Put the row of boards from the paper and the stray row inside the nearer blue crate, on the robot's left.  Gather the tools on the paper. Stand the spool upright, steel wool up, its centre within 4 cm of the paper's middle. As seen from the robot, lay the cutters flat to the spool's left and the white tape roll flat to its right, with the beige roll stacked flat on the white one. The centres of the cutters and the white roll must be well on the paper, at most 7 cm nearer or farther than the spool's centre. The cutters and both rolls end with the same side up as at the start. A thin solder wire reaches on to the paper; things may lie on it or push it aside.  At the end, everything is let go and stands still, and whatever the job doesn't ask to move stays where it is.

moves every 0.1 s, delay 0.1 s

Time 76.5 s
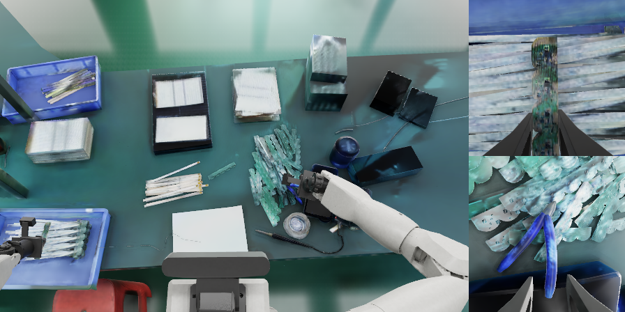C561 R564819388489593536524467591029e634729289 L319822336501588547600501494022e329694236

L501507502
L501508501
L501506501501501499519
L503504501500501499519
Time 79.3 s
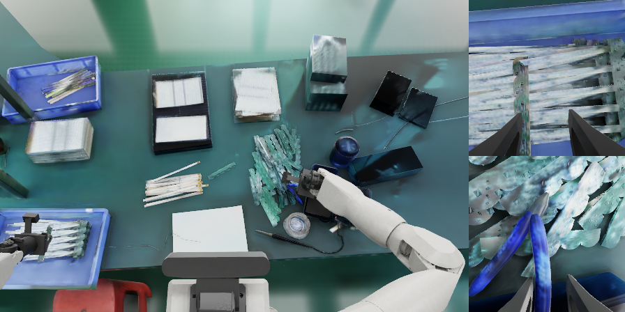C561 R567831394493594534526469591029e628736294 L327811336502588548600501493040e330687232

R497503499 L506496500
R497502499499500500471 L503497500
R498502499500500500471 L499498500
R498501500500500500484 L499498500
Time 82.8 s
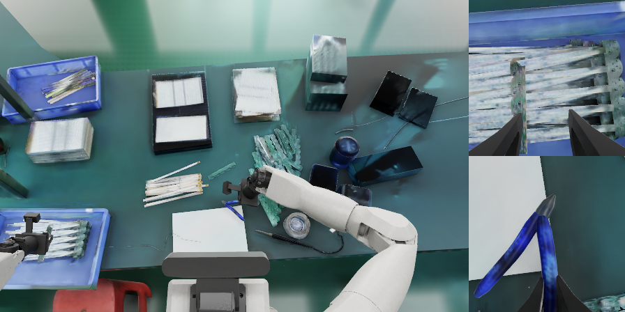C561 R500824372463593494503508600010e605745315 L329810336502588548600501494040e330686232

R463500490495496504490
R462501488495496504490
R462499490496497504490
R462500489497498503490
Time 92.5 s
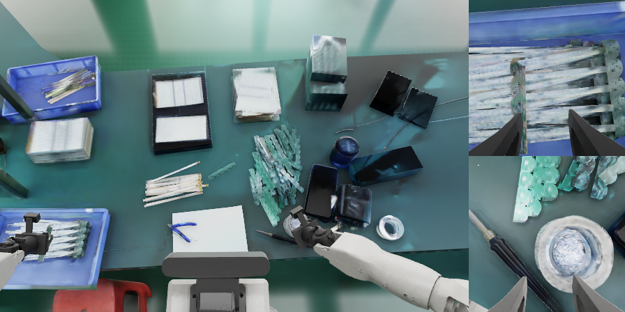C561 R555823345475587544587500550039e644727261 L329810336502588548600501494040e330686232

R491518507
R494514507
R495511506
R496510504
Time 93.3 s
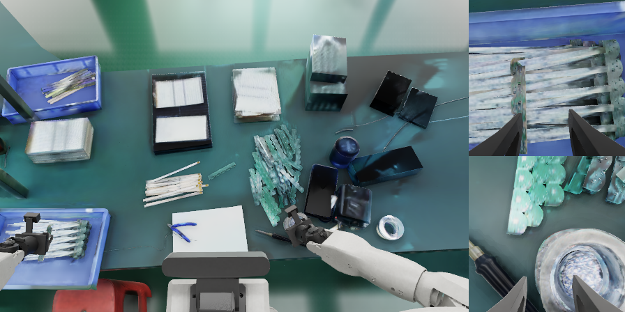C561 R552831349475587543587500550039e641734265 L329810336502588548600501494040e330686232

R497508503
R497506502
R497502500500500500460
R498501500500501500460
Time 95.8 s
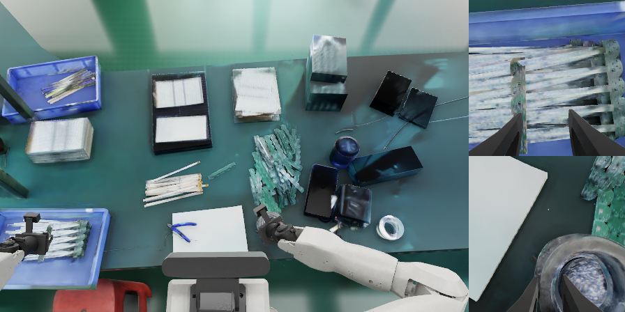C561 R520823346470587540581501559020e630749277 L329810336502588548600501494040e330686232

R461498497501494500490
R462497499501494501490
R462497499501494500490
R464497501501494499490
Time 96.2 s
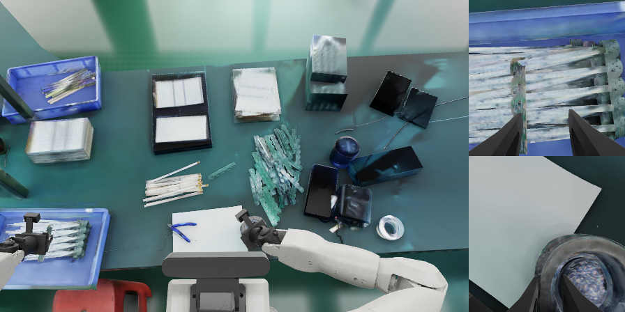C561 R507824342467587536576502565020e623755282 L329810336502588548600501494040e330686232

R463497501501494500490
R461496501501496501490e476510525
R463497500502497500490e475509526
R462494501501497500490
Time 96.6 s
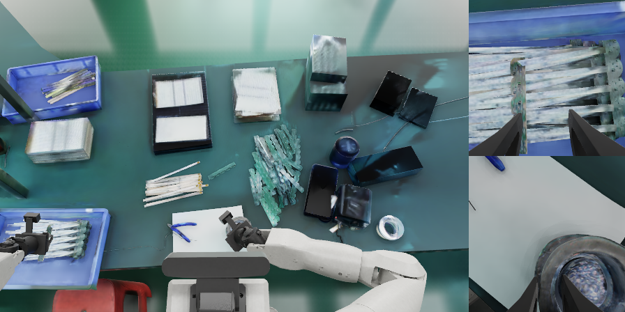C561 R491825340465588533571502570020e613762290 L329810336502588548600501494040e330686232

R462493504
R461496502
R461499499
R466503498e473507519
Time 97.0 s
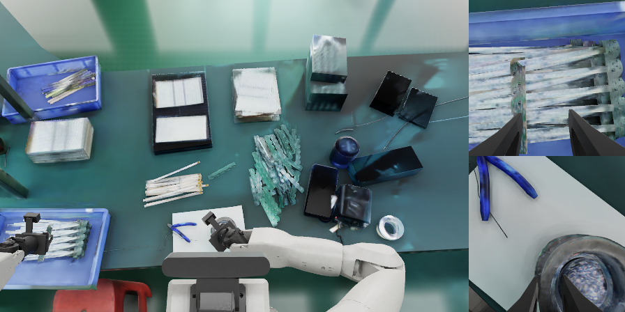C561 R479823341465587535571500571020e603767296 L329810336502588548600501494040e330686232

R473506498e478502519
R480506500
R488498509
R493501509
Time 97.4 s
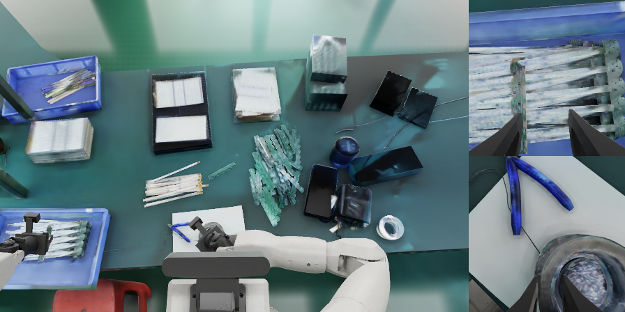C561 R468827338464588533570502572020e594770301 L329810336502588548600501494040e330686232

R495506505e496496509
R496507504e496495509
R497505504
R497502507
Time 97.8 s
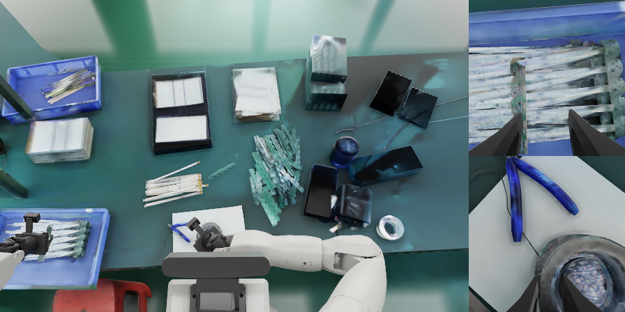C561 R466830337464588533570502571020e592770303 L329810336502588548600501494040e330686232

R498501506
R499502504
R500504504
R500503503
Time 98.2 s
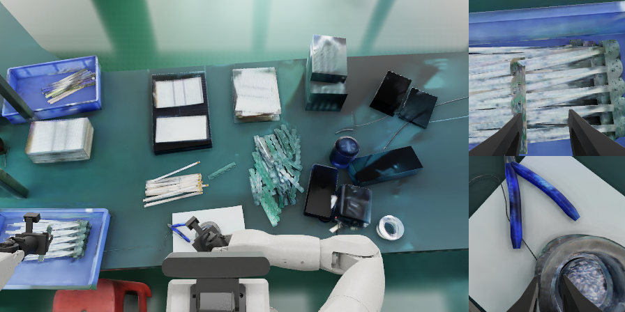C561 R465831339464587534570501571020e591770304 L329810336502588548600501494040e330686232

R501501503501500500520
R501500504501500500520
R502500504501500500518
R502500503
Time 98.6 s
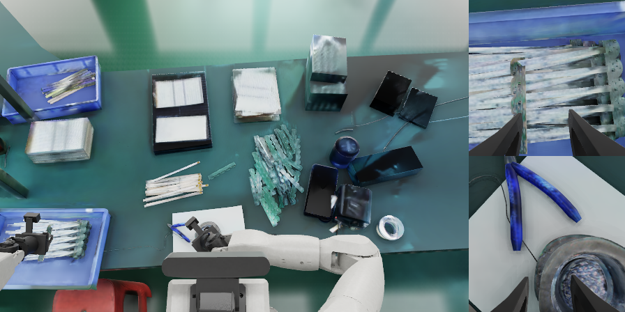C561 R465831339464587534570501571038e591770304 L329810336502588548600501494040e330686232

R502500503
R502500502
R502500502
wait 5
R500492500
R500483500
R506474500
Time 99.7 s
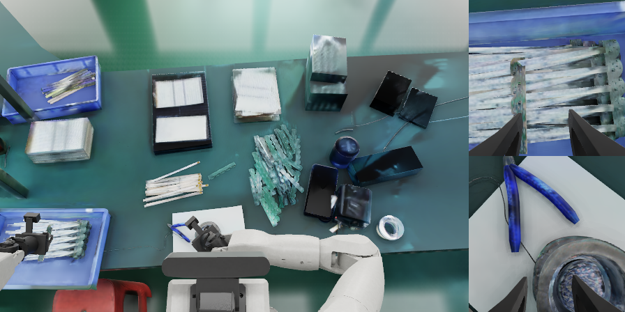C561 R465830339464587534570501571038e591770304 L329810336502588548600501494040e330686232

R512467501500501500500
R525474502501502500507
R533482501500502500507
R540493500499503499505e534478493
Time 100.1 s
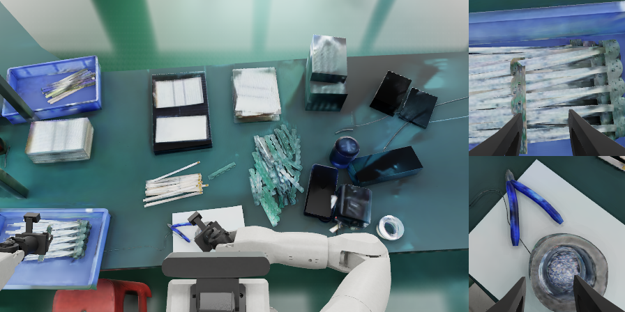C561 R472818340464586536571501570044e598765303 L329810336502588548600501494040e330686232

R542498501500504499500e534477490
R540498503501504499500
R540498503500504499500
R540500501500504500500
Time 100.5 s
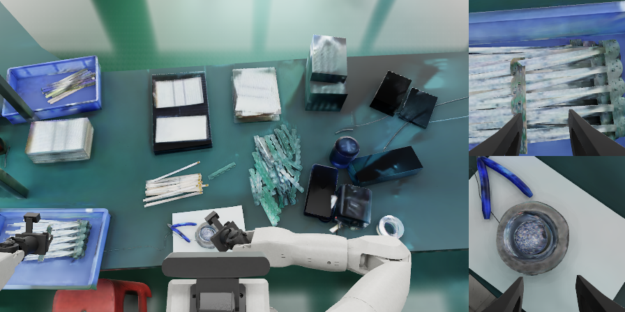C561 R486819339466587536574501567045e610758299 L329810336502588548600501494040e330686232

R540500501500504500500
R542500501500504499500
R541500501500504499500
R540500501500505500500
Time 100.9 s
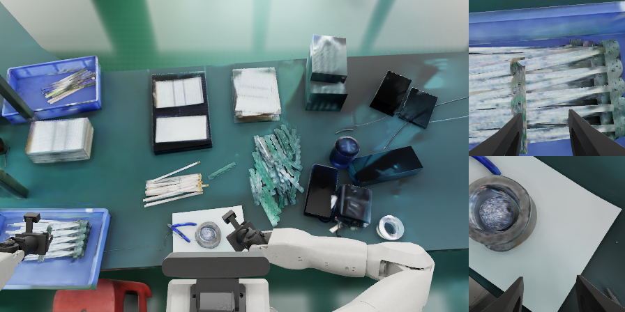C561 R501818340468587538577500563045e621751291 L329810336502588548600501494040e330686232

R540500501500505500500
R541500500500505499500
R541501499500505499500e522484471
R540501499500505500500e521485471
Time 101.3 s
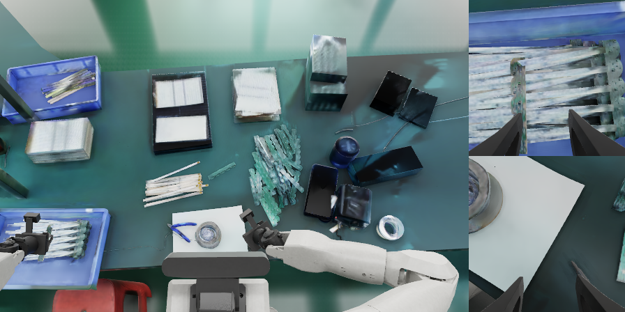C561 R514818341470586540581500559045e629744284 L329810336502588548600501494040e330686232

R541503497499505500500
R541504495499505499500
R541501499500506499500
R540501499500506499500
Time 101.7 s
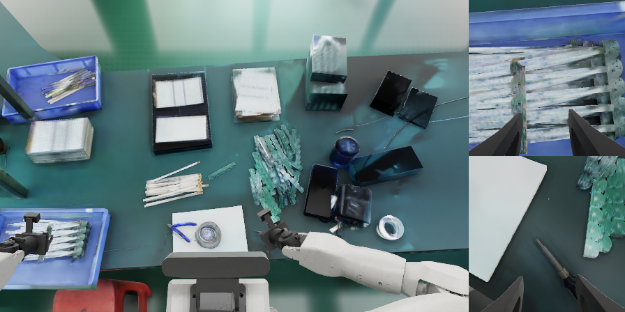C561 R530818342473586543585500552045e637737273 L329810336502588548600501494040e330686232

R539501498499505499500
R540501499499505499500
R541501500500506500500
R541501500500506499500
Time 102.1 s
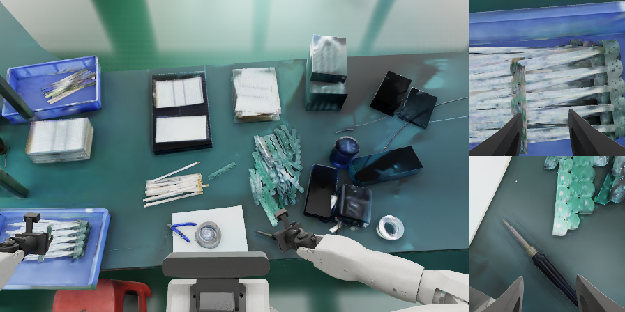C561 R542818341475586544588501548045e642730266 L329810336502588548600501494040e330686232

R542502499500506499500
R541501500500506499500
R541501500500506499500
R542501500500506499500
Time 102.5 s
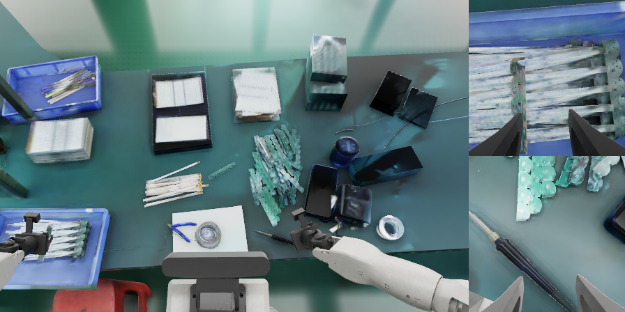C561 R559819342479586546592501540045e646721258 L329810336502588548600501494040e330686232

R541500500500506500500
R541501499499506499500
R541501500500506499500
R540501499500506500500
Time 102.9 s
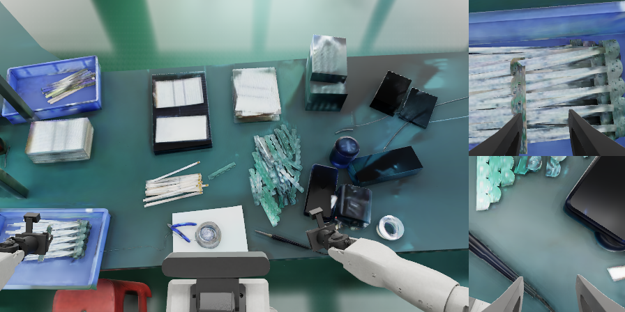C561 R572819342482586547594501534045e648715252 L329810336502588548600501494040e330686232

R540501499499506499500
R542501499499506499500
R541501499500505500500
R540500499500505499500
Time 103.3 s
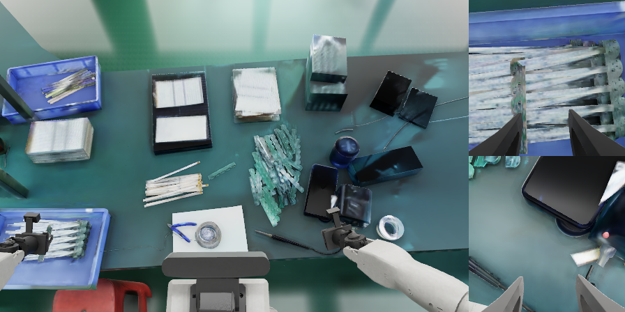C561 R586819343485586549596501528045e649709247 L329810336502588548600501494040e330686232

R542501499499506499500
R540501498499506500500
R540501499500506499500
R540500499500505499500
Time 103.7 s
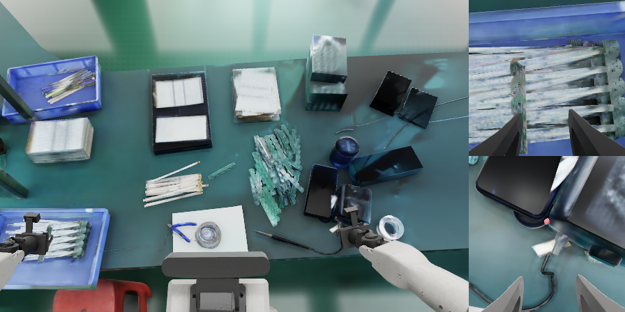C561 R603819343489586550598500520045e650704243 L329810336502588548600501494040e330686232

R540501498499505500500e501486496
R540502498499505500500e500486498
R543503496499506500500e500487498
R549506492498506500500
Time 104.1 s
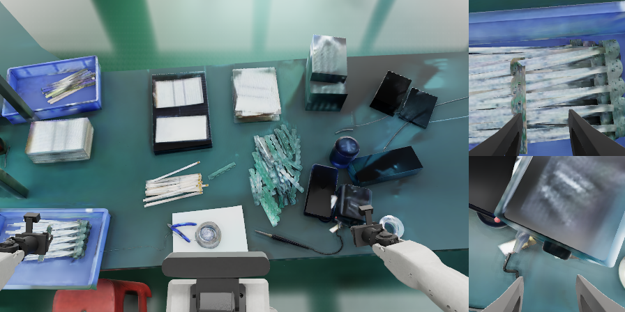C561 R614818345490585551599502516045e650700240 L329810336502588548600501494040e330686232

R553506491498506498500
R545504494499505499500
R539500499500505500500
R537499501500504500500
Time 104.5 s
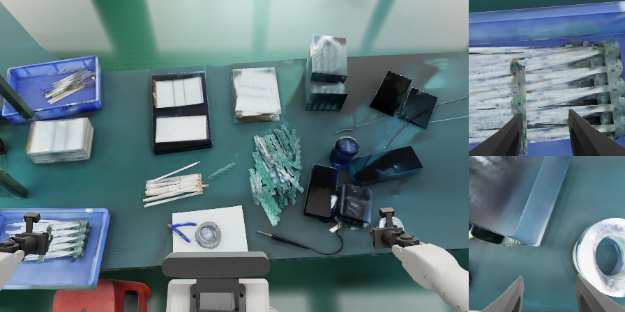C561 R631820343495586550600500509045e650697239 L329810336502588548600501494040e330686232

R539500500500504500500
R540499500500504499500
R537499500500504499500
R524500499
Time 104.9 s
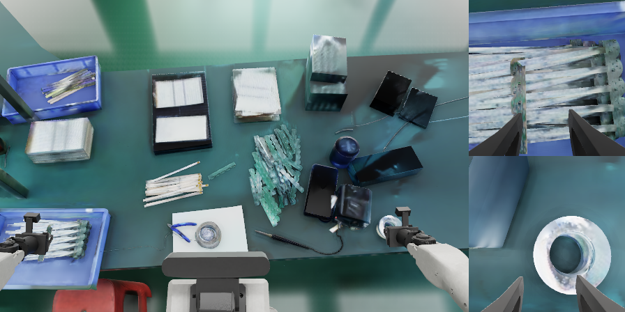C561 R645820343497586551600500505045e650697239 L329810336502588548600501494040e330686232

R518500500
R517500500500502500500
R516500500
R516500500
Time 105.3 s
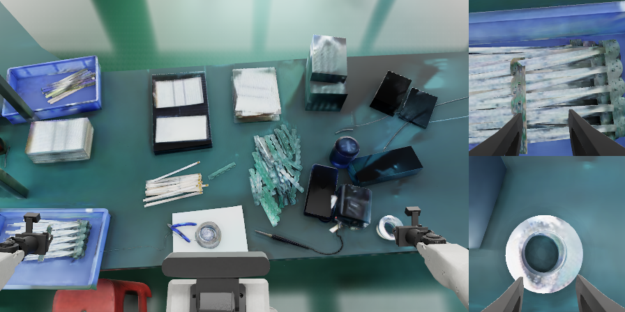C561 R654820344499586551600500502045e650697239 L329810336502588548600501494040e330686232

R511500500
R509500500
R508500500500501501500
R507500500
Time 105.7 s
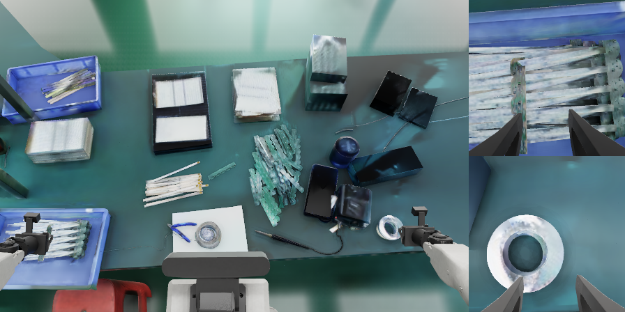C561 R658819344499586551600500502045e650697239 L329810336502588548600501494040e330686232

R506501500
R505501500
R504501500
R502501500
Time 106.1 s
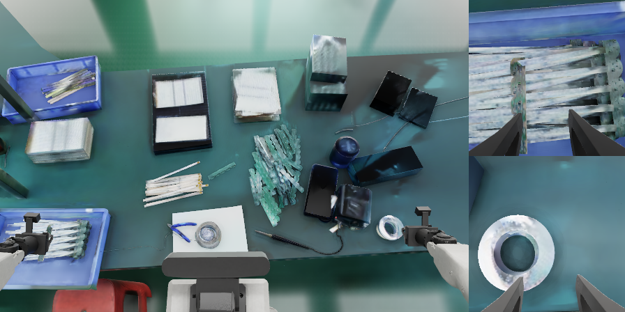C561 R660819344499586551600500501045e650697239 L329810336502588548600501494040e330686232

hold
hold
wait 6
R498507504499501500500
R496514508
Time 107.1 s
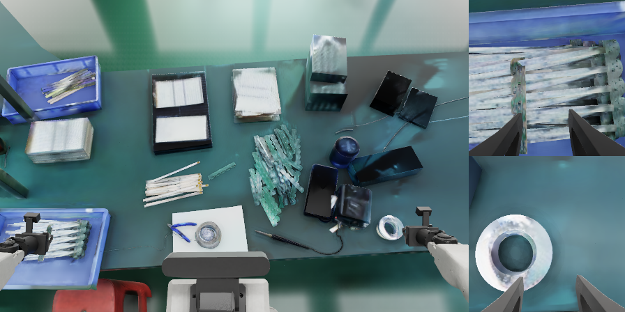C561 R661820344499586551600500501045e650698240 L329810336502588548600501494040e330686232

R495521510
R495521510
R498518509
R499514507
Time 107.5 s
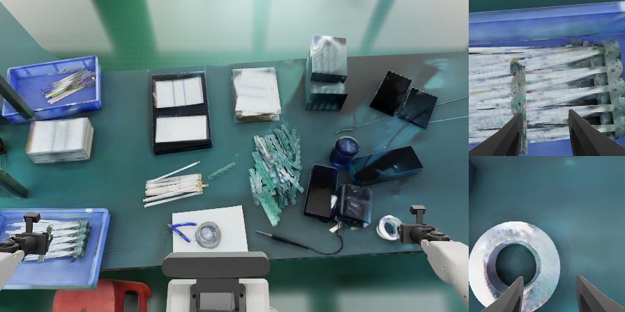C561 R659827347499586550600501500045e650703243 L329810336502588548600501494040e330686232

R500512505
R500509504
R500508503
R500505502
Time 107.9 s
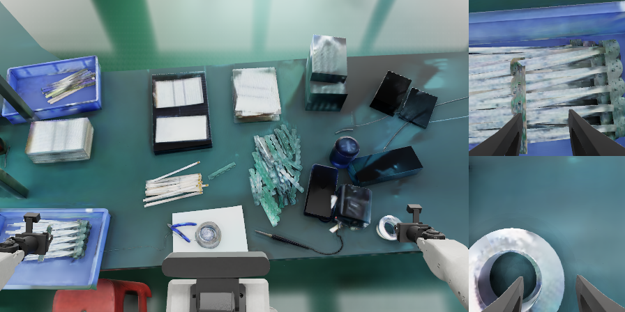C561 R659831350499586550600502500045e649707245 L329810336502588548600501494040e330686232

R501505502
R502506503
R501507503
R500505502500500499460
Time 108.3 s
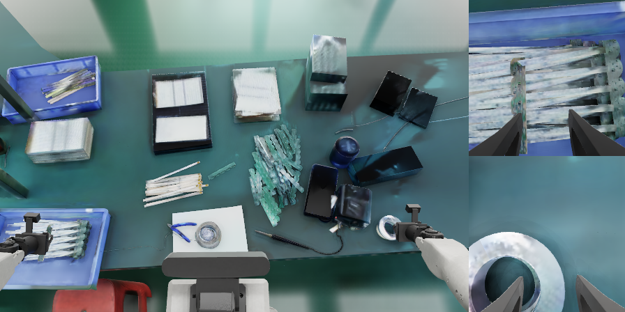C561 R659833351499587550600501500045e649709246 L329810336502588548600501494040e330686232

R500502500500500499460
R501500500500500500468
R501501498499500500476
R501500498499500500476
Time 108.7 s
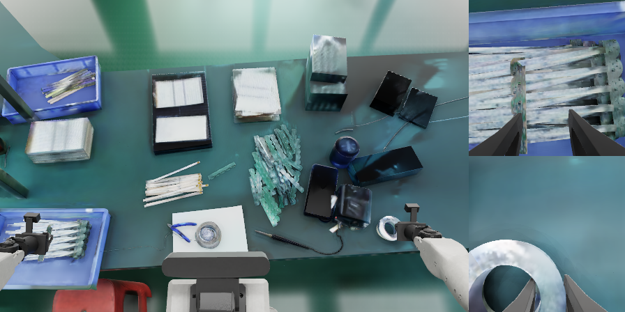C561 R659833352499586551600501500024e649710247 L329810336502588548600501494040e330686232

R501500499499500500476
hold
hold
hold
hold
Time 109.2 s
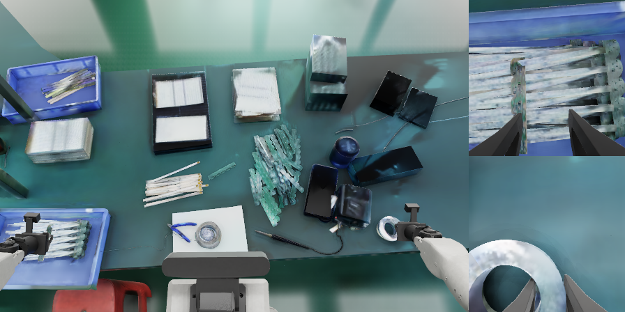C561 R659833351499587550600501500024e649709246 L329810336502588548600501494040e330686232

R500494496
R500487493
R494480485
R490475481
R481478478
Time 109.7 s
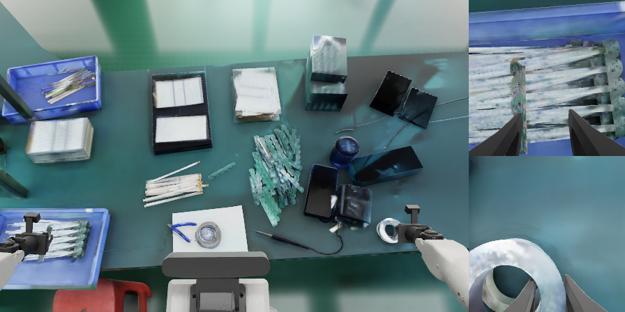C561 R656828346499587549600500501024e650704243 L329810336502588548600501494040e330686232

R476482479501499500490
R469488481501497500490
R467491484501496500490
R464493490501496501490
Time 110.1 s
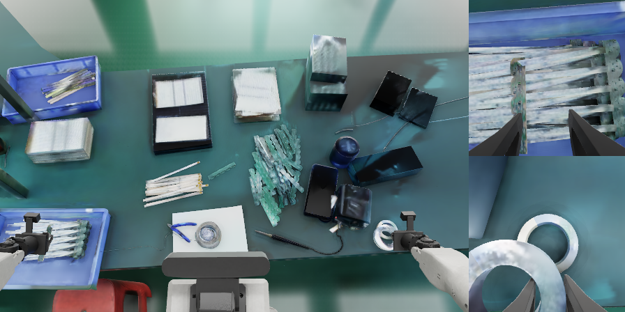C561 R647823339499587549600500503024e650697238 L329810336502588548600501494040e330686232

R462495494501496501490
R462495497501495500490
R461497499501495501490
R461498501500495501490
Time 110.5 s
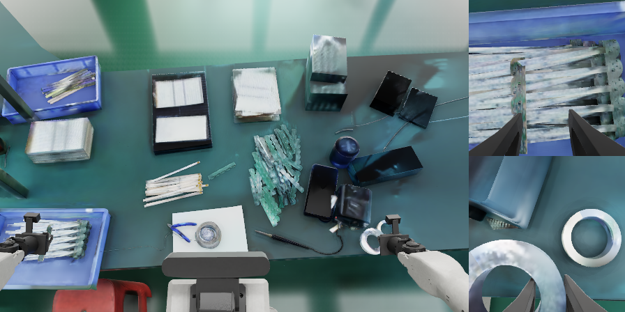C561 R633822337496587549600500509024e650695237 L329810336502588548600501494040e330686232

R462499502500495501490
R459499504501494501490
R457499505501493501490
R458500504501493501490
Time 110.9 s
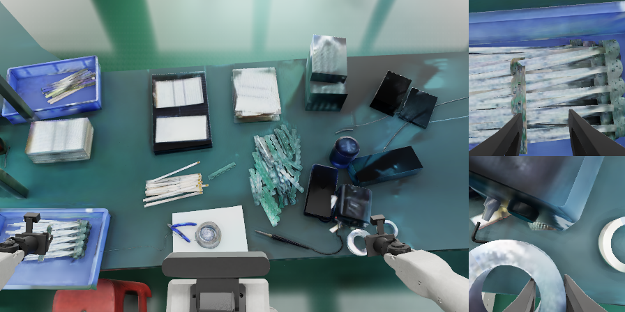C561 R618822336492587548599500517024e650697239 L329810336502588548600501494040e330686232

R459499504501494501490
R458499504500494501490
R458499504500494501490
R457499505501493502490
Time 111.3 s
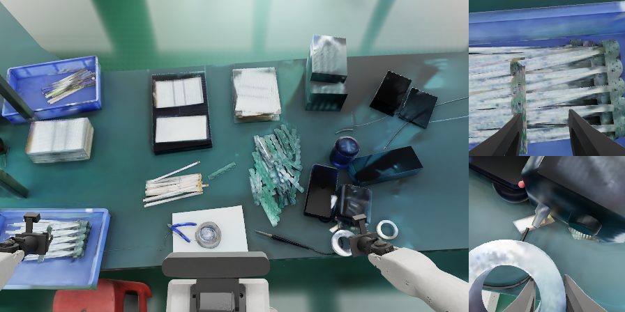C561 R603822337488588547597499525024e650701241 L329810336502588548600501494040e330686232

R457500505501493502490
R459500505501494501490
R458500505501494501490
R457500504501493501490
